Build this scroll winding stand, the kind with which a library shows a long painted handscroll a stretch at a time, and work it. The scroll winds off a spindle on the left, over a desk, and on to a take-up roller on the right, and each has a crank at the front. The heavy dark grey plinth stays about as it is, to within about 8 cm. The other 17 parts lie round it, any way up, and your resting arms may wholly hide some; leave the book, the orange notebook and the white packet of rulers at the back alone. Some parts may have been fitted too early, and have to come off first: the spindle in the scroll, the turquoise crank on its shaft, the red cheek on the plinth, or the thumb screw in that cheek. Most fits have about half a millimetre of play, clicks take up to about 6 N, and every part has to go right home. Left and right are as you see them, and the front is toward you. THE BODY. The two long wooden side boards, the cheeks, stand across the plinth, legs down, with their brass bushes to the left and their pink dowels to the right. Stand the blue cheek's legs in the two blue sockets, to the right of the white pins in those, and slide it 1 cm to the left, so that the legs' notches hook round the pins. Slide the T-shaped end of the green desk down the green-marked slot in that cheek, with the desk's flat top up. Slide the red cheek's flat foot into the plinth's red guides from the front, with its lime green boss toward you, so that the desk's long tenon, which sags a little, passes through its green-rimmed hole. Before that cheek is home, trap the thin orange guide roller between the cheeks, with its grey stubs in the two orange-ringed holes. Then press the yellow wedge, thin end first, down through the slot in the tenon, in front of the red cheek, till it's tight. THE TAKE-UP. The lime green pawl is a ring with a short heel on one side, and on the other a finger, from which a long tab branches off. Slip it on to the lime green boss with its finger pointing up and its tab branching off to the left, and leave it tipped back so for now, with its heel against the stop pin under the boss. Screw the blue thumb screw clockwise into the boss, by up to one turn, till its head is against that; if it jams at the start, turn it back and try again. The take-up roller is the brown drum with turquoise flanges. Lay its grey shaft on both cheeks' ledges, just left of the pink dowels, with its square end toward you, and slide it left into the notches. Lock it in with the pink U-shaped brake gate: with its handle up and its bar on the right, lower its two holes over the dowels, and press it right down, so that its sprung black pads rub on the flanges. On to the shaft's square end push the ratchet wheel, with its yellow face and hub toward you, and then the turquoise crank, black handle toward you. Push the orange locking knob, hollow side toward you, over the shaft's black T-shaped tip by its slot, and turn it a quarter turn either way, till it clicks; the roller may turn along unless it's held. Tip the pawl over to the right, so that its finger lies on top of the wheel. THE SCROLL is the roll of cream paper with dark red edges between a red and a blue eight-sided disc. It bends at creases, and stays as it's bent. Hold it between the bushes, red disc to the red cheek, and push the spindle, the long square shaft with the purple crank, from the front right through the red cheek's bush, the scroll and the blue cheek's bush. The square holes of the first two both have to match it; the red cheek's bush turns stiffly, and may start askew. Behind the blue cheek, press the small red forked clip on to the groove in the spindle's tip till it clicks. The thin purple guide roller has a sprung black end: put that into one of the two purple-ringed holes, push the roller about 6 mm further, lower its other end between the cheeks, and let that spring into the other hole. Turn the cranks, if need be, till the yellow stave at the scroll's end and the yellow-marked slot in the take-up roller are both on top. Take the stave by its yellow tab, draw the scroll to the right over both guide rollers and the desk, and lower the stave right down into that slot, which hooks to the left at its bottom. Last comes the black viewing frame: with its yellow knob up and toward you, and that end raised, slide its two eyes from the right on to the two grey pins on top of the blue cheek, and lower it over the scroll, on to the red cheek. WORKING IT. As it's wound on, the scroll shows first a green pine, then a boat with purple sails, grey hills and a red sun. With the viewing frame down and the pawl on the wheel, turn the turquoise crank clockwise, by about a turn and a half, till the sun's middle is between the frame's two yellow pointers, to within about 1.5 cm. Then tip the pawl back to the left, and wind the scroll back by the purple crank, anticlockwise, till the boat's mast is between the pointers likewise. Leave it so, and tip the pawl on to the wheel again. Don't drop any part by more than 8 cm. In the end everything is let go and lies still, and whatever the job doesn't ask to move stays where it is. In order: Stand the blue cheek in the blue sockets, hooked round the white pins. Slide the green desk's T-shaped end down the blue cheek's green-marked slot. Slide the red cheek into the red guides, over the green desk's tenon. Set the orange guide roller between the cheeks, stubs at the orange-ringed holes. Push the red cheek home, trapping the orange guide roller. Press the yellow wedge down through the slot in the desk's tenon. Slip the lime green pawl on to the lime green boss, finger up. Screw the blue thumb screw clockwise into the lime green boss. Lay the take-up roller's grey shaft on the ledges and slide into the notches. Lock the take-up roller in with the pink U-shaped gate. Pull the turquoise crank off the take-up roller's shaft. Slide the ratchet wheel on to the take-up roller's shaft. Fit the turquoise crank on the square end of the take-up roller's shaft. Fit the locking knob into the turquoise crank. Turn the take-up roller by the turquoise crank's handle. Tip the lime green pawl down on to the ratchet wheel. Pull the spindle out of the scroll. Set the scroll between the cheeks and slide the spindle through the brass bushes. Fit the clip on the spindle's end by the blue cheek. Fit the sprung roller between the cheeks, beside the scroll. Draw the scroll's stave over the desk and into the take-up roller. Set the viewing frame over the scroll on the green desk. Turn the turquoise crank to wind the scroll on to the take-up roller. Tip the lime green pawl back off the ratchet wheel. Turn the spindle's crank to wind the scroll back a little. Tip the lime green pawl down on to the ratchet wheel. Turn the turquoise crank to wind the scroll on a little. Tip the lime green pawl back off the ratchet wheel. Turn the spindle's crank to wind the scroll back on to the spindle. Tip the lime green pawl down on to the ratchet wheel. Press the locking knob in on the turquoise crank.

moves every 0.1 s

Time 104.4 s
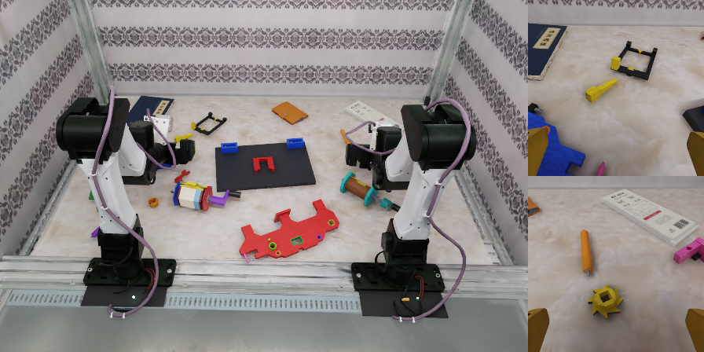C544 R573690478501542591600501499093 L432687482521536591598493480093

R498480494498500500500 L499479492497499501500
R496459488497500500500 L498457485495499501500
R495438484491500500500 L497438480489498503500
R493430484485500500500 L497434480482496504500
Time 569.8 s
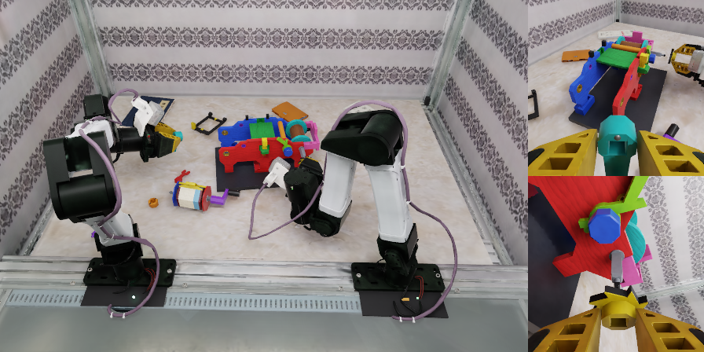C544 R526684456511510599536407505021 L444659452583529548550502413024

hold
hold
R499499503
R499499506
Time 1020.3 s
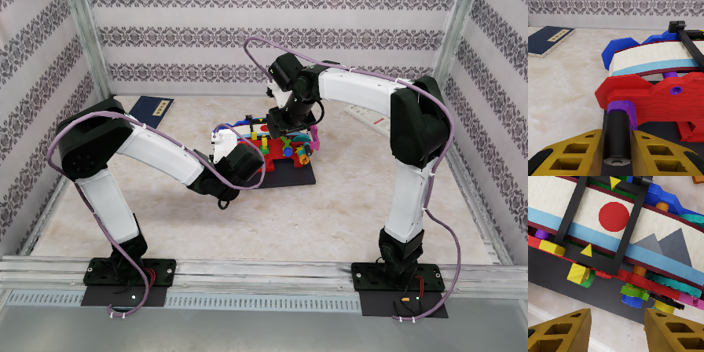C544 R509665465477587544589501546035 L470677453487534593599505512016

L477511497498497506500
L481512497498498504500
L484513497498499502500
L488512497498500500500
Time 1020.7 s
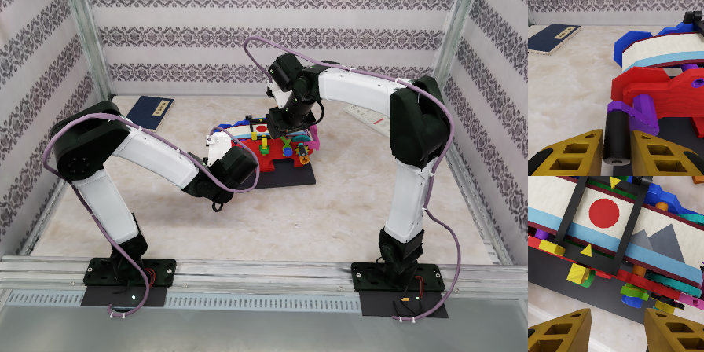C544 R509665465477587544589501546035 L467679452485534593599507513015

L492511498499501498500
L494510498499501498500
L495508498
L497506499
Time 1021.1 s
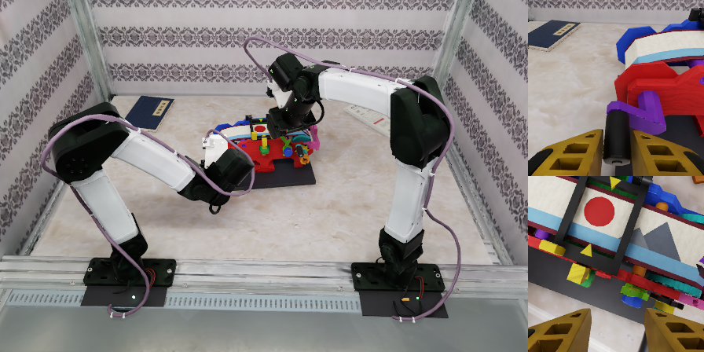C544 R509665465477587544589501546035 L466680452487534593599504513015

L497506499
L497505498
L497505498
L497505499
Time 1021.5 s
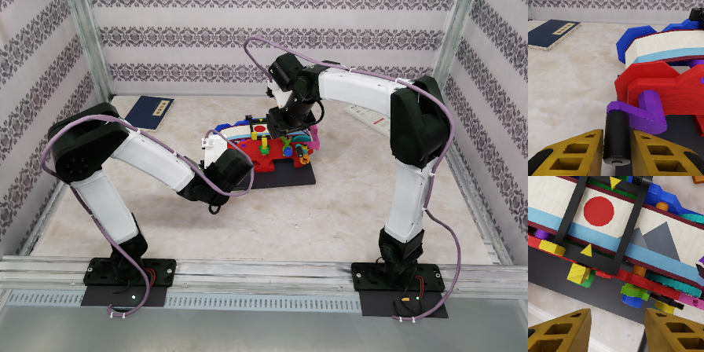C544 R509665465477587544589501546035 L465680452487535593599503513015

L498505499
L498503499
L499502499
L499502499
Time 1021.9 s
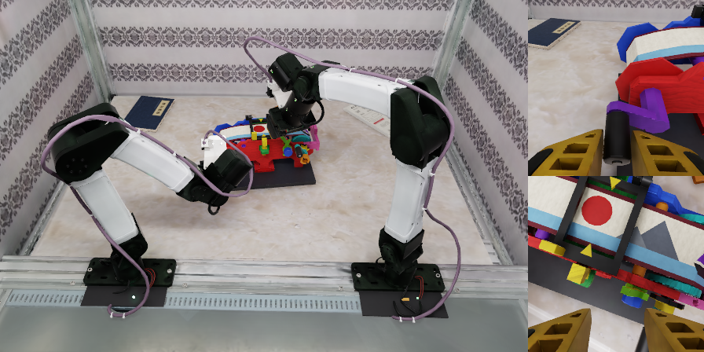C544 R509665465477587544589501546035 L465681452487535593599504513015

L499502499
L499502499
L499502499
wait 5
L499504499
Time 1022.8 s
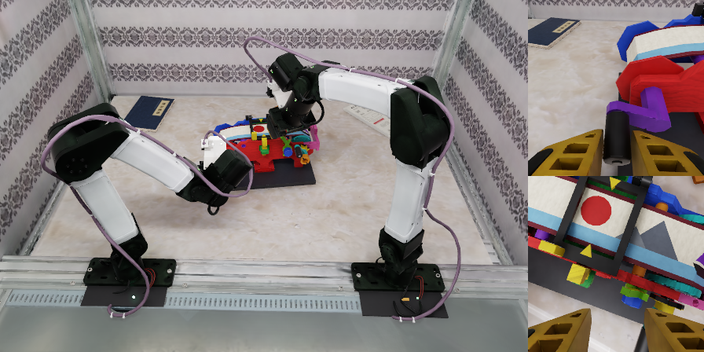C544 R509665465477587544589501546035 L465681452487535593599504512015

L498507498499501500500
L497510498
L497511498
L497512498
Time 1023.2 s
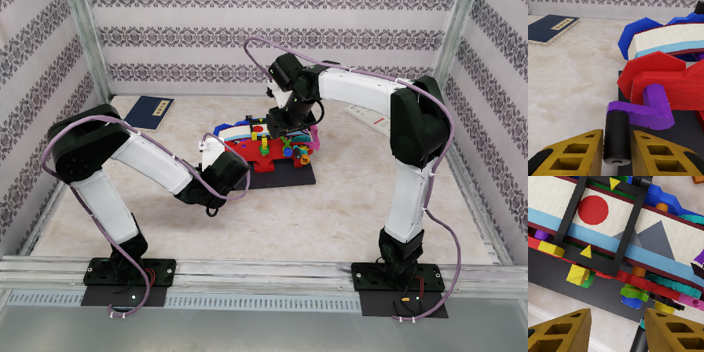C544 R509665465477587544589501546035 L464682452488535593599501512015

L497512498498502503500
L498512498499501503500
L499512499499501502500
L500511499499501503500
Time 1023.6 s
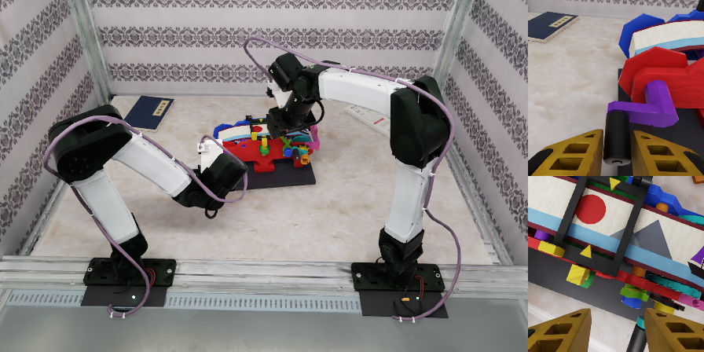C544 R509665465477587544589501546035 L464684452489535593599499512015

L500509499499501503500
L500507499499501503500
L500507499499501504500
L500507499499501504500
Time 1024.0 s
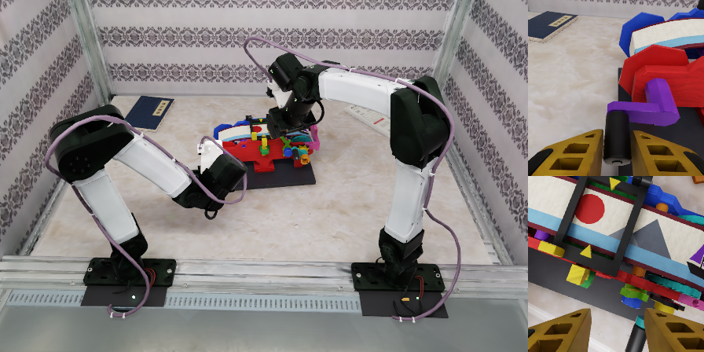C544 R509665465477587544589501546035 L464684452490535593599500511015

L500507499498501504500
L500506499499501503500
L500504499
L500503499
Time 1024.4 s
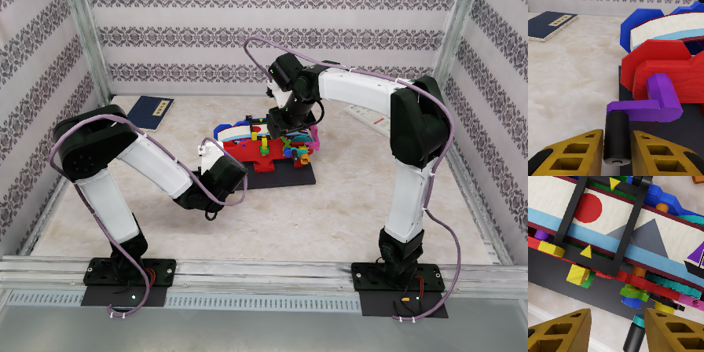C544 R509665465477587544589501546035 L464685452489535593599502511015

hold
hold
hold
L502498501500500499490
L503496502501500497490
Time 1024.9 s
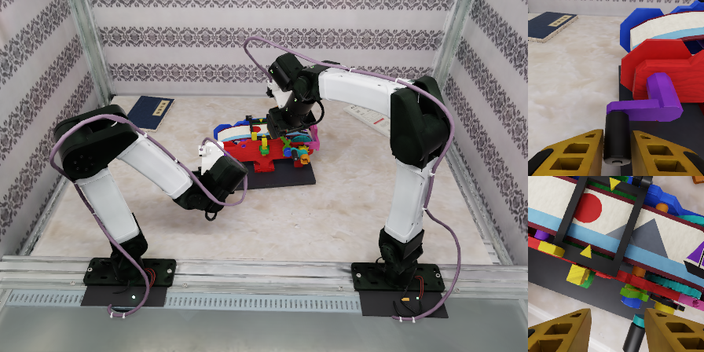C544 R509665465477587544589501546035 L464685452489535593599502511015

L503496502501500497519
L503496502501500497519
L502496502501500498515
L505490504503499495500
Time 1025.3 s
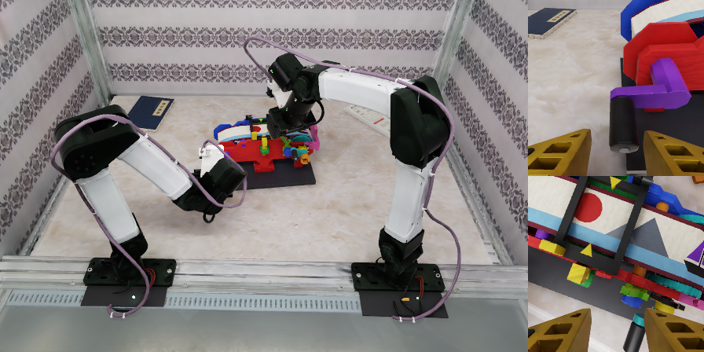C544 R509665465477587544589501546035 L463688451490537592599506509033

L505488505504498494500
L505488505504498494500
L505488505504498494500
L505489505504498495500
L498488496503495497500
L491489489503493499500
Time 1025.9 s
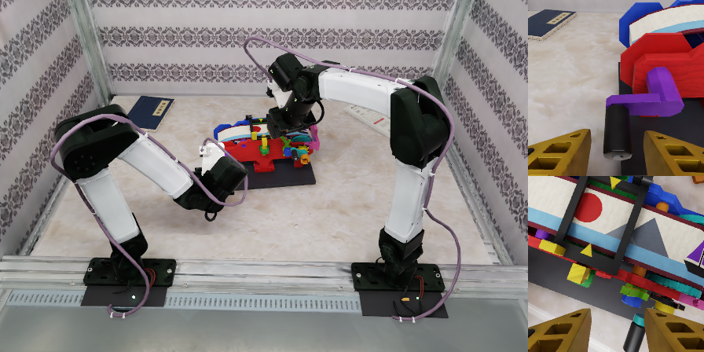C544 R509665465477587544589501546035 L464686451489536593599503511033

L486492485502493501500
L486495482500494503500
L488496482500496504500
L491496485500497504500
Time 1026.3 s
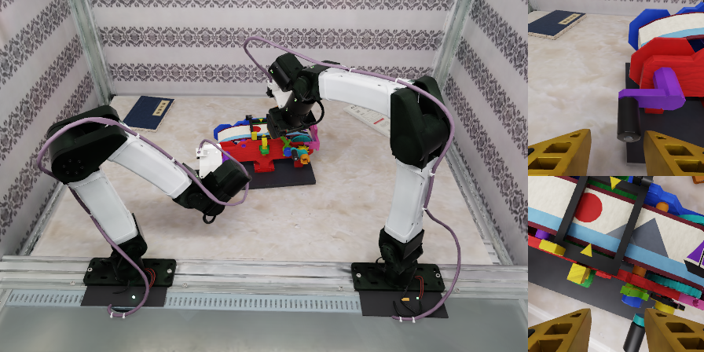C544 R509665465477587544589501546035 L463684447486536592599502514033

L494497488500499503500
L497497492500500502500
L501497493500501502500
L504496493500502501500
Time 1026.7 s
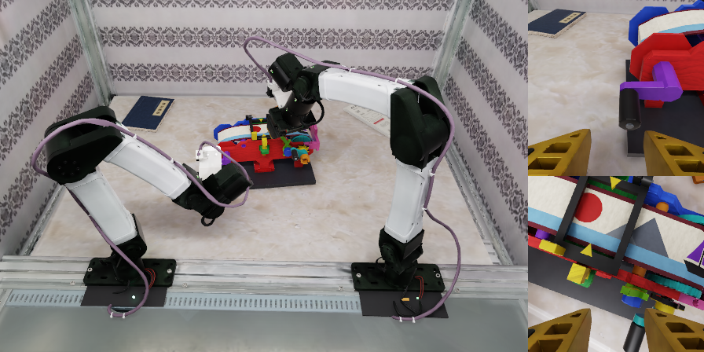C544 R509665465477587543589501546035 L463684445487536592599502514033

L505496494500503501500
L504497494500503501500
L502497495
L500498496
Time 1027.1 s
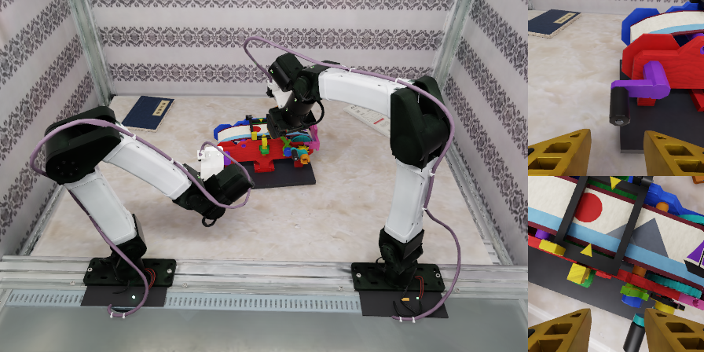C544 R509665465477587543589501546035 L465683445489536593599501512033

L499498497
L499498497
L499499497
L499499497
L499500497
L498500498
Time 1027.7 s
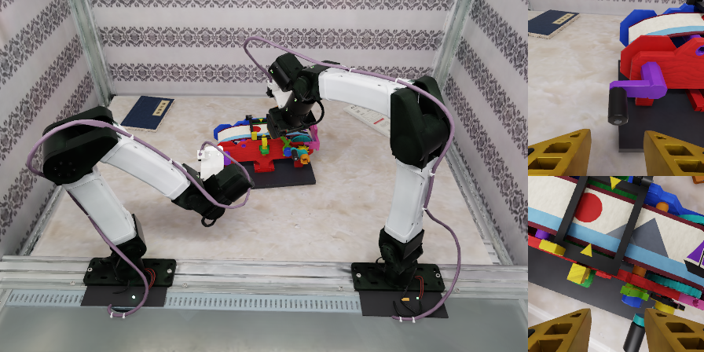C544 R509665465477587543589501546035 L465683444490536593599501511033

L498501499
hold
hold
hold
